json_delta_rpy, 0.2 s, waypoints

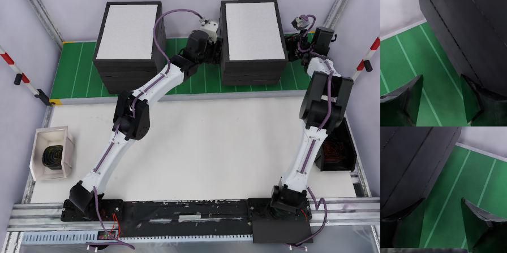R 601 -385 108, 82 43 -38, 44 -90 -6, 52. L 597 -111 112, 81 -44 -38, -46 -88 5, 54. Camera -177 -51 953, 46 3 -89, 0 -100 -4

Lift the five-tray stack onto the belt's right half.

{"right": {"position": {"x": 1.1, "y": 39.2, "z": -15.4}, "rotation": {"roll": 3.5, "pitch": 0.6, "yaw": 7.2}, "grip": 0.65}, "left": {"position": {"x": -8.8, "y": -36.5, "z": 0.7}, "rotation": {"roll": -5.1, "pitch": -1.6, "yaw": -6.1}, "grip": 0.66}}
